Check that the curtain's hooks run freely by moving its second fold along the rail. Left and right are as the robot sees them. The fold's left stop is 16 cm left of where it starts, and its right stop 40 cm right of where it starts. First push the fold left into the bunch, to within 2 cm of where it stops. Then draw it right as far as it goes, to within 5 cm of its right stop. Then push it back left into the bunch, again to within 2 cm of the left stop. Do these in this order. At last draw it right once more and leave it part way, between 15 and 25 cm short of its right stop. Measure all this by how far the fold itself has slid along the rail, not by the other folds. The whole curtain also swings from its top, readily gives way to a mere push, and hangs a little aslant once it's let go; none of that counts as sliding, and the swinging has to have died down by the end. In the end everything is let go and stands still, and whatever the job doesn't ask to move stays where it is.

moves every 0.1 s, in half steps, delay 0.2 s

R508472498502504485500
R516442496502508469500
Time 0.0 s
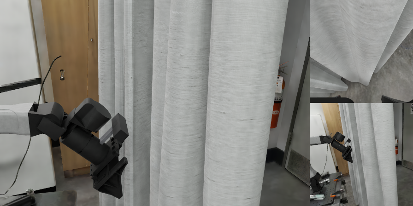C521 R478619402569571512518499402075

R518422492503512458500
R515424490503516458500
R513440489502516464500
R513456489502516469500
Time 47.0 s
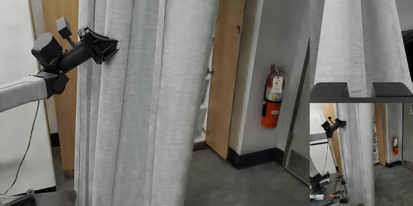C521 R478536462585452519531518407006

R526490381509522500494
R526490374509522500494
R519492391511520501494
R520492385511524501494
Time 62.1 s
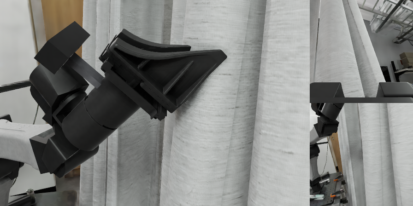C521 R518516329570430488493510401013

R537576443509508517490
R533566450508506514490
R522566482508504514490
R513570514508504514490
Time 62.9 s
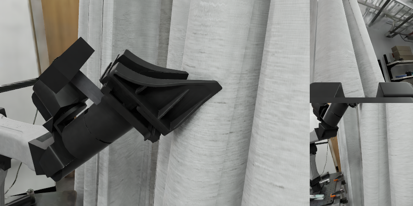C521 R516524331574436481487515402013

R511548534504500509490
R514540520502500508490
R513534517500500507490
R512532516501500505490
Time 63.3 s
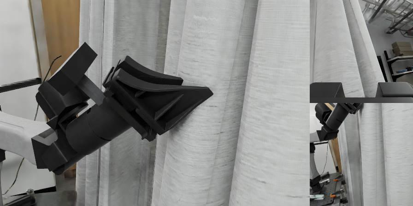C521 R516528338576438480487517402013

R509532517501500505490
R511530518500498507490
R512528519500498507490
R512528519500496504490
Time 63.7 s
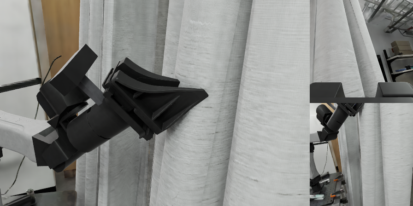C521 R515530340576439478486517403013

R511526520500496504490
R513528521499496506490
R514524515499496506490
R516522512499496506490
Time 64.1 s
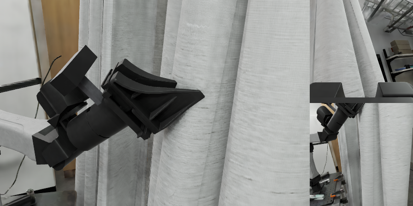C521 R514531343576439477486518403013

R516520509500496504490
R516520509498496503490
R516520509500496504490
R516520509499494506490
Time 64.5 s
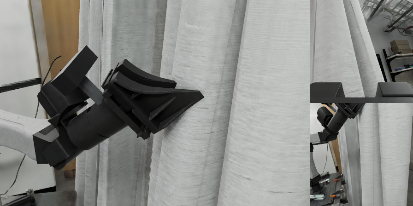C521 R514531343576439477485518403013

R516520509499494506490
R516520509500494504490
R516520509498494503490
R516520509500494504490
R516520509499494506490
R516520509499494506490
R516520509497494505490
R525528533495498509490
R536536558493500512490
R546544577491500516490
R551548589489496519490
R552546594486494520490
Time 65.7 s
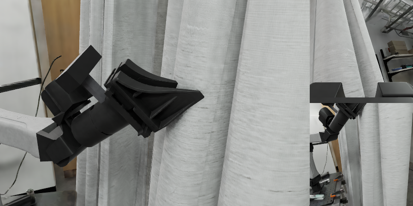C521 R516532346576441473480518404012

R547542591486494517490
R542536584485496514490
R540532578484498512491
R540530578484496512492
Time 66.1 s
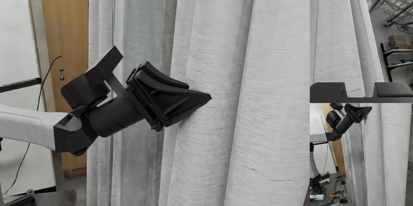C521 R522538358580447474477514404008

R541530581483494513493
R536524569485492510493
R531518555487488506494
R528514544488486505540
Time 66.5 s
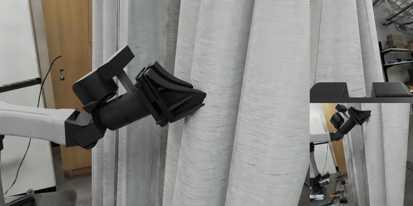C521 R524541365581449471472509405006

R524510534489486503540
R521504540488484500540
R507468564484474491525
R496446571484470488507
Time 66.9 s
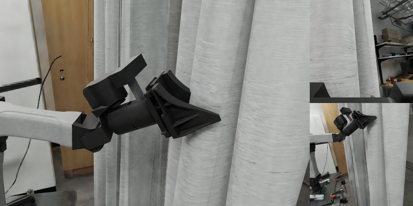C521 R528550361583458464464509407053

R494446568484470488500
R494448563485472489500
R493450556487474490500
R491456543489480491500
